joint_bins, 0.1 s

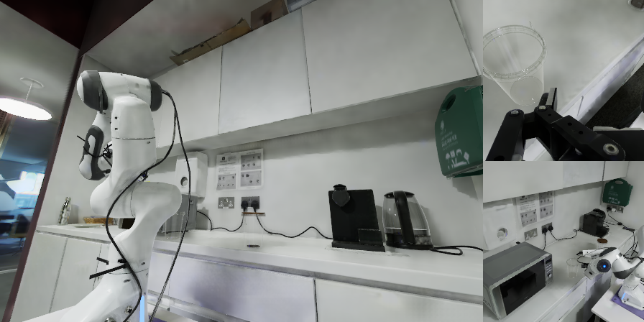R joints 36 -29 37 -144 -31 96 -60, 238 241 558, 55 -58 -61, -71 -70 2, 88. Camera -365 -583 530, 83 49 26, 50 -86 2

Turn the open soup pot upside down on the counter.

127 137 135 131 118 127 136 255
